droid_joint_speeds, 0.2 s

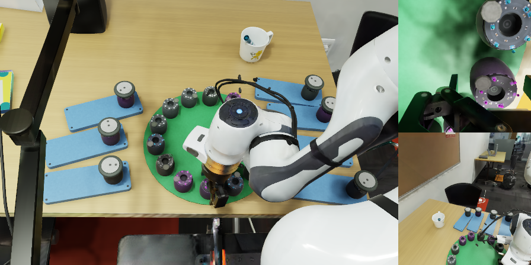R joints -44 60 33 -135 -107 153 -18, 350 85 26, -1 5 -100, -98 -20 0, 82. Camera -12 202 877, 53 -10 -84, -5 -100 9

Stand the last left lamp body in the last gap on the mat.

[-0.10, -0.35, 0.15, -0.23, 0.34, 0.06, -0.20, 0.07]
